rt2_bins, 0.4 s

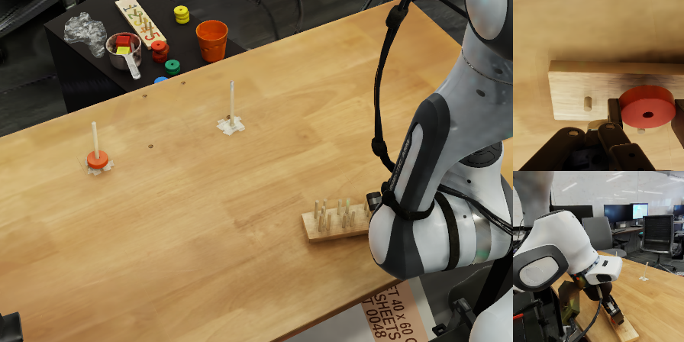R 415 -93 40, 41 -9 -91, 22 98 0, 37. Camera -156 437 1003, 59 -28 -76, -44 -90 0

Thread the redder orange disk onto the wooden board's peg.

0 129 128 121 128 128 128 255
